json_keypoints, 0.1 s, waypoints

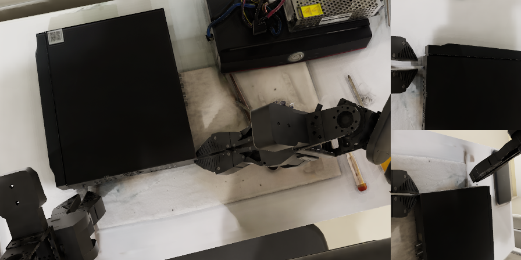R 272 -21 39, 8 73 -68, 99 -12 -2, 3. L 245 177 32, 40 -6 -91, 2 -100 8, 13. Camera 149 23 783, 22 -5 -97, -22 -98 0
{"right": {"points": [262.6, -107.9, 120.8, 260.4, -19.4, 39.0, 282.8, -22.1, 38.6]}, "left": {"points": [196.1, 184.4, 141.4, 245.0, 160.4, 33.3, 244.3, 192.9, 30.7]}}

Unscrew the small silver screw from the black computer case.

{"right": {"points": [262.0, -107.9, 120.8, 261.7, -19.7, 38.8, 281.5, -22.3, 38.4]}, "left": {"points": [199.1, 179.8, 144.2, 249.1, 155.4, 36.5, 248.4, 189.3, 33.9]}}
